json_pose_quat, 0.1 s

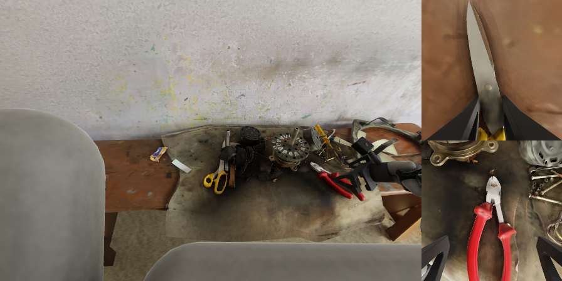R 472 -370 70, 52 42 -75, 63 -78 0, 89. L 517 549 13, 44 7 -89, 17 -99 1, 22. Base. Camera 63 61 643, 70 2 -72, 1 -100 -1
{"right": {"position": [0.472, -0.370, 0.070], "rotation": [0.116, -0.881, -0.314, -0.335], "gripper": 0.089}, "left": {"position": [0.517, 0.549, 0.013], "rotation": [0.016, -0.970, -0.083, -0.229], "gripper": 0.022}, "base": [0.000, 0.000, 0.000]}

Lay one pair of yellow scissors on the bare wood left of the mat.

{"right": {"rotation": [0.116, -0.881, -0.314, -0.336], "gripper": 0.090}, "left": {"position": [0.519, 0.549, 0.014], "rotation": [0.018, -0.969, -0.080, -0.232], "gripper": 0.000}}
